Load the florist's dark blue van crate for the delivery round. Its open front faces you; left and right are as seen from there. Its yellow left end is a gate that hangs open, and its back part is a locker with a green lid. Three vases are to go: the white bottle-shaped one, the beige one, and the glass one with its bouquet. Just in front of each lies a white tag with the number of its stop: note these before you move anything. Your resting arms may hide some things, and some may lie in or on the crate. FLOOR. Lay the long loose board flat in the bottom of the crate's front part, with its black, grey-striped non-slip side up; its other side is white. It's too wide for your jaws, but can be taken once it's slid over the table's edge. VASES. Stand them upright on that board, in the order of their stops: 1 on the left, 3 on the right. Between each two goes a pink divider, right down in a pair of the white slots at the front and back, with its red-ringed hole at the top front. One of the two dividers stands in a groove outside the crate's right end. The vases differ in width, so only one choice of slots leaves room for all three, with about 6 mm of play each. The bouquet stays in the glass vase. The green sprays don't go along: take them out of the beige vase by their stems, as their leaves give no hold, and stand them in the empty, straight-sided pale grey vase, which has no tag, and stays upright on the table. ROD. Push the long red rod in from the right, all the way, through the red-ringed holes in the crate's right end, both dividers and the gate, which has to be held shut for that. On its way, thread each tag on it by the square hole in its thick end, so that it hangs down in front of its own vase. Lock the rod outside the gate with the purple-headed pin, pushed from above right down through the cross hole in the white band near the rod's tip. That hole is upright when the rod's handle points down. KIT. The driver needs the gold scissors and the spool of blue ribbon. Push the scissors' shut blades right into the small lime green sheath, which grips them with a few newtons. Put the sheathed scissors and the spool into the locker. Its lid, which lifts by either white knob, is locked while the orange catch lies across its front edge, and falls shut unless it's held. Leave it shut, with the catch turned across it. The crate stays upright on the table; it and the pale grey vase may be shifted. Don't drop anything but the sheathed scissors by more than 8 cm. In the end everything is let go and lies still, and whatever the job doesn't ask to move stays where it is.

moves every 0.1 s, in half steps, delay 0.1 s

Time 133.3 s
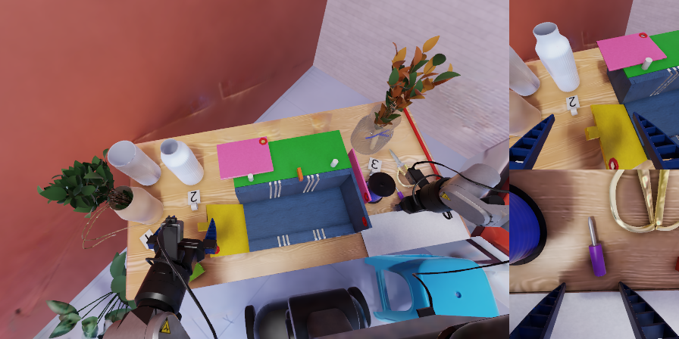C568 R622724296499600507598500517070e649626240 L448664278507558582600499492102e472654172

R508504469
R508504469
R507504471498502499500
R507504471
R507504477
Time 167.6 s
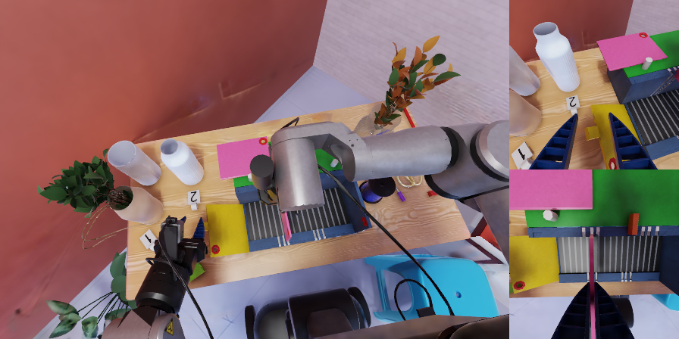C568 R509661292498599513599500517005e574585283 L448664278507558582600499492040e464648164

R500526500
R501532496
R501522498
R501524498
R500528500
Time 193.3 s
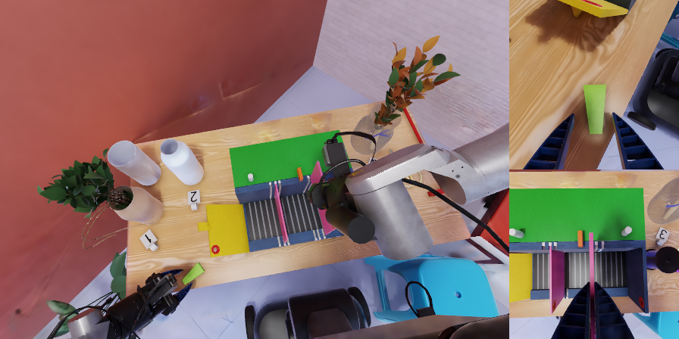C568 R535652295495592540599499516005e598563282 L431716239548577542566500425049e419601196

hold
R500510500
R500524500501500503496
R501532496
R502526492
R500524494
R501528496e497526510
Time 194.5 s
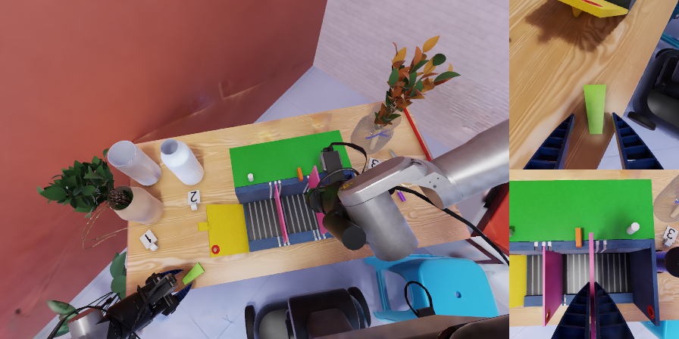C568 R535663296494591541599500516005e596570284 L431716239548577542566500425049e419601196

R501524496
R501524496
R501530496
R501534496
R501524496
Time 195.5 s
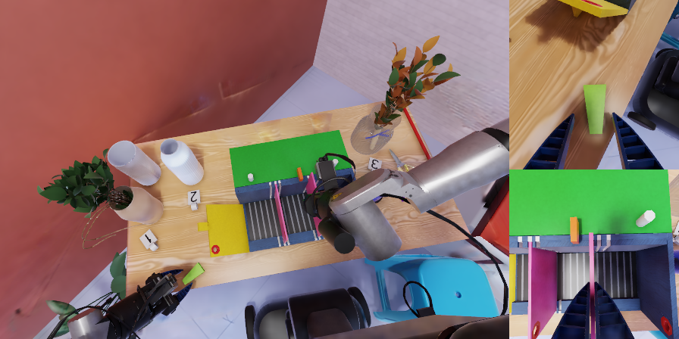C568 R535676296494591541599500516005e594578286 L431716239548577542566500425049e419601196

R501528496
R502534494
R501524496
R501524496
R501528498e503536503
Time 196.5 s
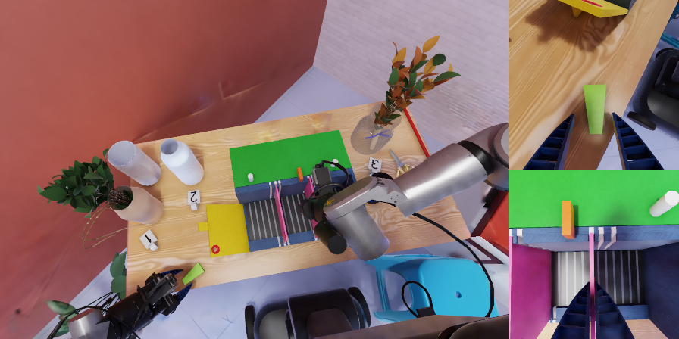C568 R535686296494591541599500516005e593587286 L431716239548577542566500425049e419601196

R502514501
R502516501e504524499
R502516501e506526500
R500510500500500500526
R500504500500500500526
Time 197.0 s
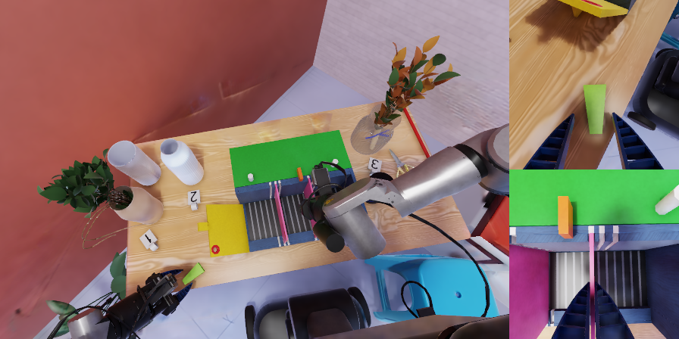C568 R535689297493591541599500516008e593591286 L431716239548577542566500425049e419601196

R501502498500500500518
hold
R501502496
R501502496
hold
R501488498
R501476498
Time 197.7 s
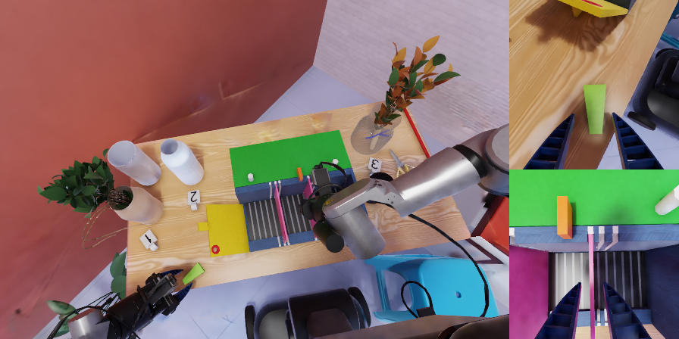C568 R535689296494591541599500516029e594591286 L431716239548577542566500425049e419601196

R497468503
R497468503
R497468503
R497468503
R497480503
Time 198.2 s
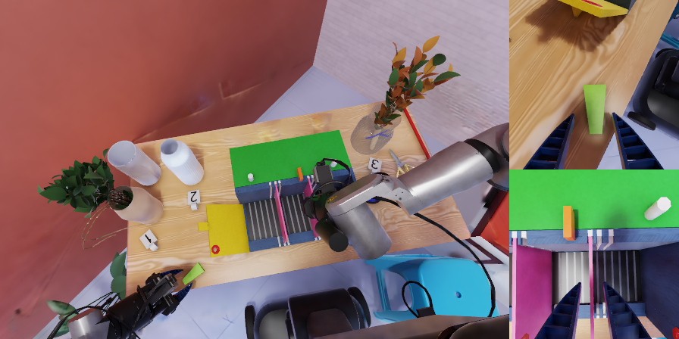C568 R535683296494591541599500516029e595587286 L431716239548577542566500425049e419601196

R499492504
hold
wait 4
R488496511504498501500e500510500
R468490542511494505500e506536500
R460488575519496508500e515566498
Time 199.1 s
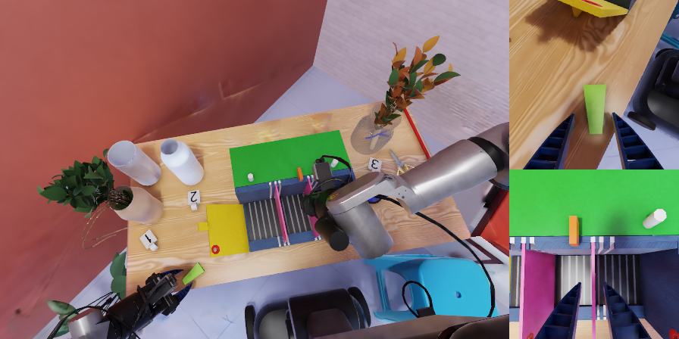C568 R533680299492590544598500518029e595588286 L431716239548577542566500425049e419601196

R475490593521504507500e521582494
R497496585516508503500e522578490
R511502558508510500500e516554490
R510506522502506501500e508526494
R503504503
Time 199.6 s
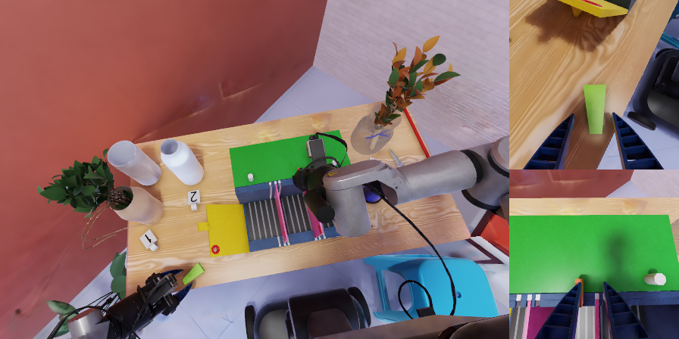C568 R530677318490582557599500517029e599602285 L431716239548577542566500425049e419601196

R501502498
hold
hold
R500514500500502500471
R498526499500502500471
R501534498498500499484
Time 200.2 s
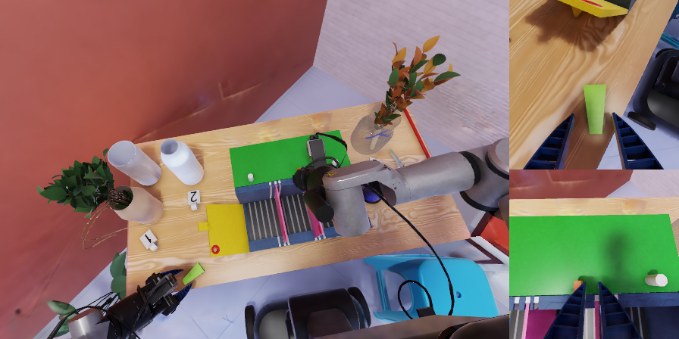C568 R530679319490582557599500516008e599604285 L431716239548577542566500425049e419601196

R501524498
R491512501
R480506504
R474502504
R471502499
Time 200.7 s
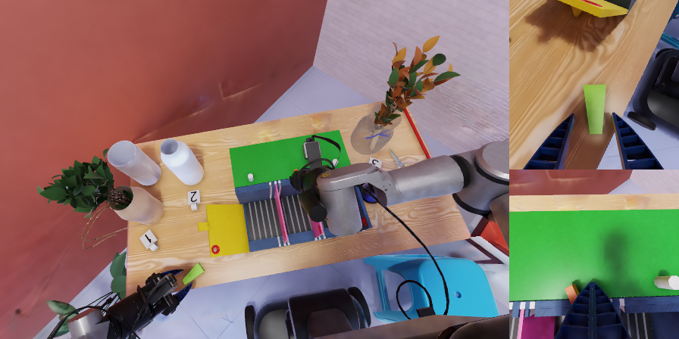C568 R528683320491582557599500516000e597606284 L431716239548577542566500425049e419601196

R471502493
R473500492
R479500487
R484500485
R490500486
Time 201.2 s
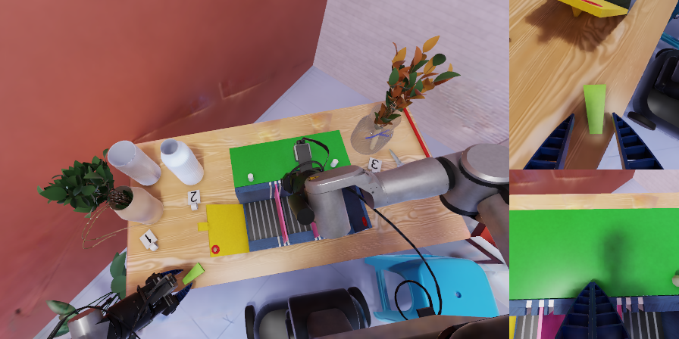C568 R522683318491582557599500516000e591607284 L431716239548577542566500425049e419601196

R491502482
R490504478
R489504474
R489506476
R493498481
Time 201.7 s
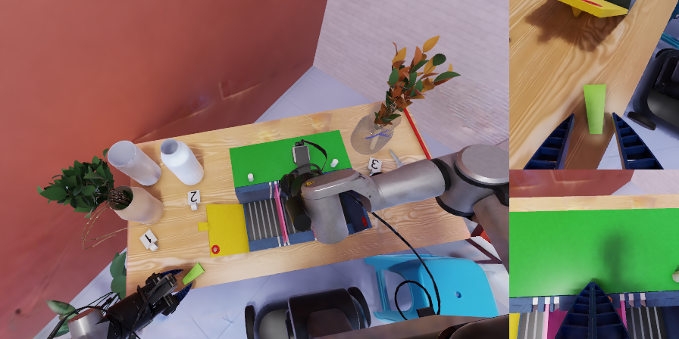C568 R521681317491581558599500515000e589607283 L431716239548577542566500425049e419601196

R496488486
R497488491
R500484500
R503476505
R502478507
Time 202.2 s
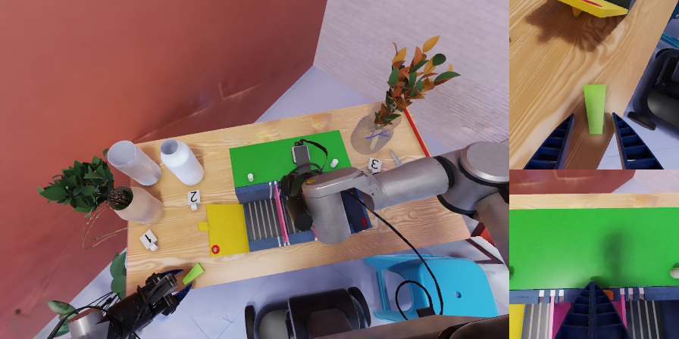C568 R520678315491582556599500516000e590606284 L431716239548577542566500425049e419601196

R499490504
hold
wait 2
R500498500500500500540 L502512501
R500498500500500500540 L506520500
R500500500500500500533 L508524500
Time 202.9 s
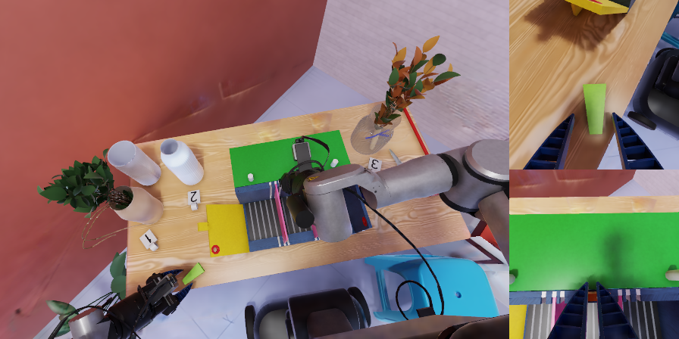C568 R520677316491582556599500516020e590604284 L432717239548577542566500425049e419602196

R500500500500500500514 L501514503
L499512502
L499516502
L501518503
L499516502
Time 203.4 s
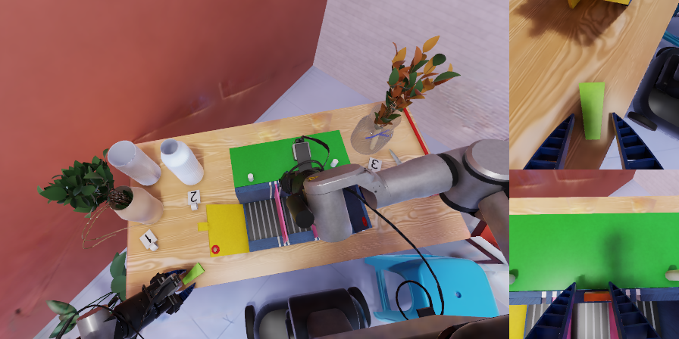C568 R520676316491582556599500516043e590604284 L432722239548577542566500425049e420606197

L499512502
L499506502500500500460
L499500502500500500460
L500500500500500500466
L500500500500500500476
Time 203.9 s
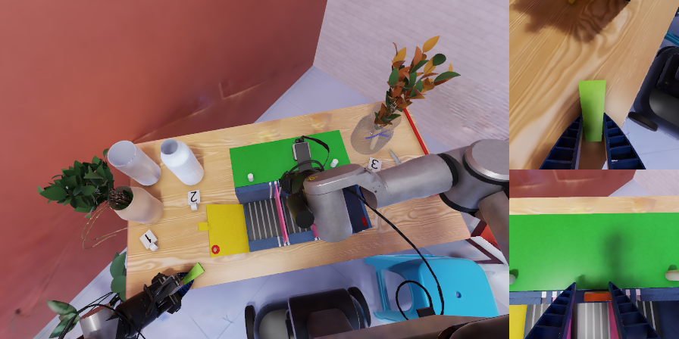C568 R520676316491582556599500516043e590604284 L432724239548577542566500425024e421609197

L500500500500500500476
L500500500500502500476
L500494500
L499490502
L500490500
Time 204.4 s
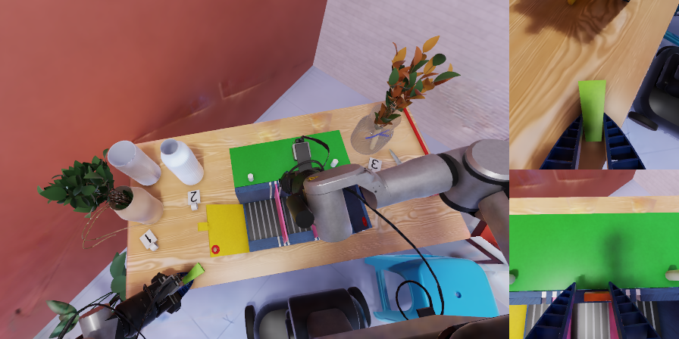C568 R520676316491582556599500516043e590604284 L432723239548577542565500424024e421608197

L502490501
L500490500
L500490500
L500490500
L500490500
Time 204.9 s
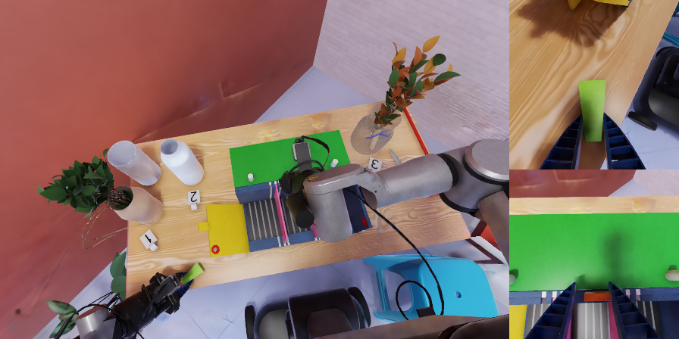C568 R520676316491582556599500516043e590604284 L432720240548577542565500424024e420605197

L500490500
L501490498
L501490498
L500490500e497488510
L502492501e499490510
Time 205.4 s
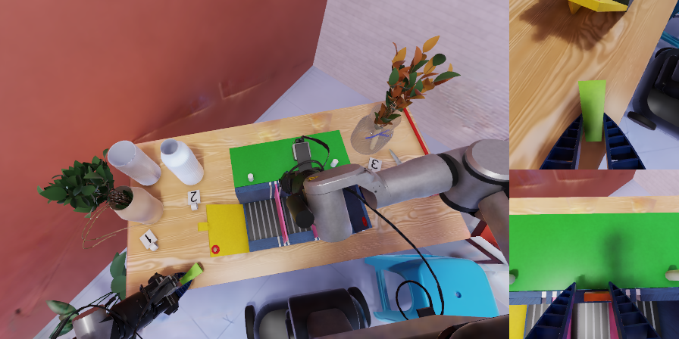C568 R520676316491582556599500516043e590604284 L432718239548577542565500424024e420603197

L502496501
hold
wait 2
R507500504499506504500e508498500
R524500516492520512500e527494502
R547498531483538522500e553488504
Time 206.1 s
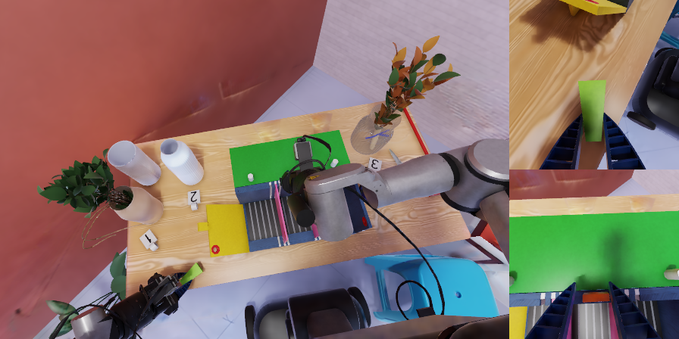C568 R522676316491583556599503512043e593604284 L432717239548577541565500424024e419602198

R569492547477556533500e575484502
R583482557477568541500e593478497
R592472560478576545500e600472489
R594460561479580548500e602468481
R592448560481578548500e598466474
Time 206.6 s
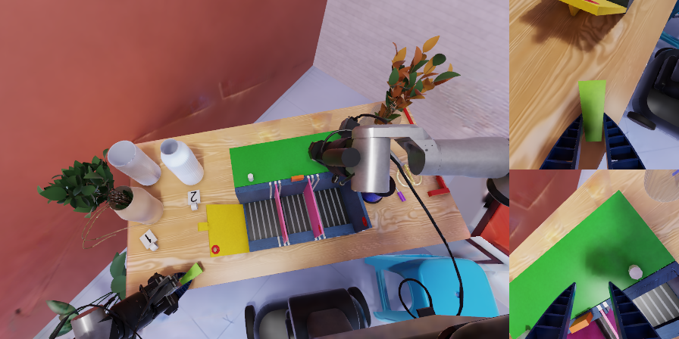C568 R540672328488590543582533453043e612598283 L432717239548577541565500424024e419602198

R585442558484570545500e589466469
R576442551490560539500e573468468
R559452539494546532500e554474473
R535470521496528520500e533484483
R514490509498510506500e510496495
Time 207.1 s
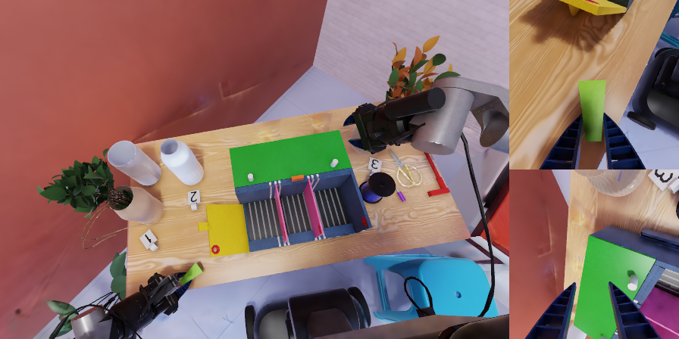C568 R558659339478589541531546417043e631590277 L432717239548577541565500424024e419602198

hold
hold
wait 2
R510516501494508505500e505506497
R537558501483530516500e516520488
R577610503468558528500e530536476
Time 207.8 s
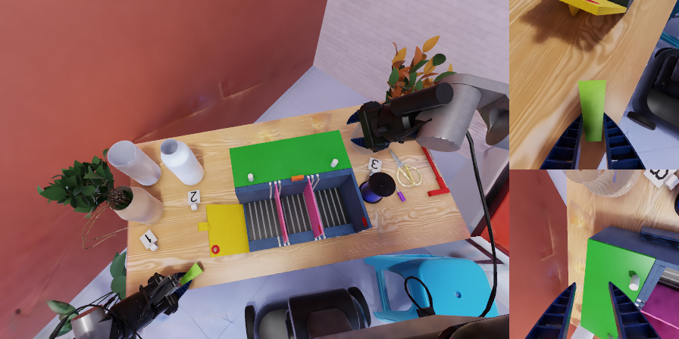C568 R560660340477589539522544413043e633591275 L432717239548577541565500424024e419602198

R625654497456582533500e542548465
R670676492456602533500e548552454
R706678482461612530500e551548445
R730666467470612522500e549542442
R733636457480600511500e542532444
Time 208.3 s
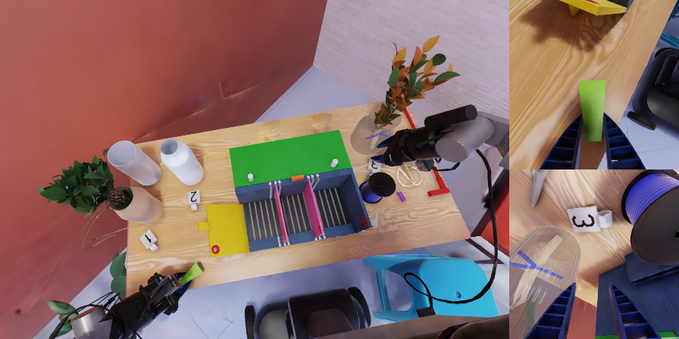C568 R597698339475592529437508423043e643602266 L432717239548577541565500424024e419602198

R697600452488578505500e533522454
R628558464494548500500e520512470
R553522483498518499500e507504490
R511504499
hold
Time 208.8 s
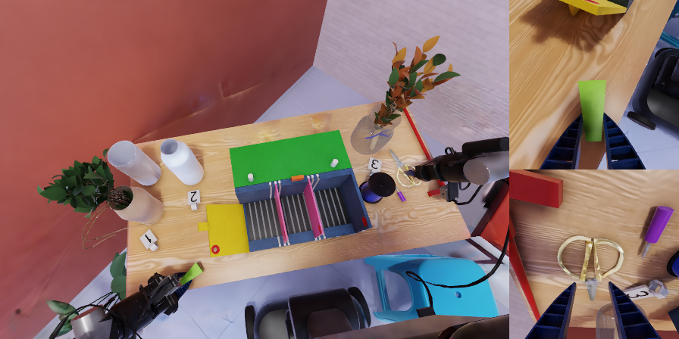C568 R630716332486594532408500461043e650606257 L432717239548577541565500424024e419602198

hold
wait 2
R498510499
R498520499
R501524498
R503522497
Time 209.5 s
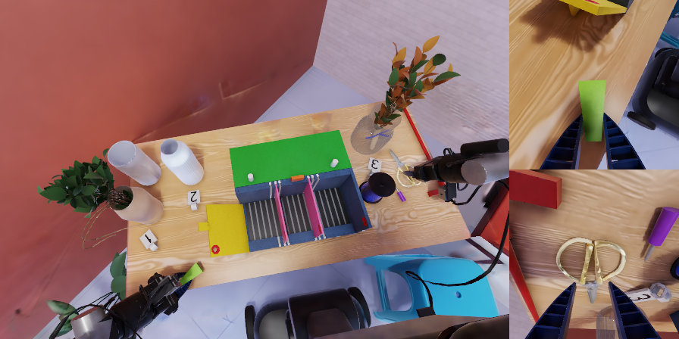C568 R630718332486594532408500461043e649608257 L432717239548577541565500424024e419602198

R503520499
R500518500
R500516500
R499510502
R500504500497500501460
